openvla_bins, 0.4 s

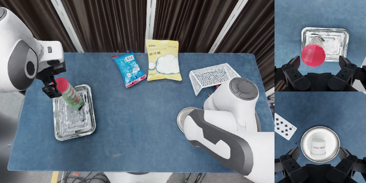R 264 116 764, 1 38 93, -88 45 -17, 85. L -292 -29 687, 3 38 92, 27 89 -38, 85. Camera 863, -2 -39 -92

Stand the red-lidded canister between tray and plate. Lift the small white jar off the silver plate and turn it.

128 130 136 128 132 135 255 127 126 134 129 127 125 255
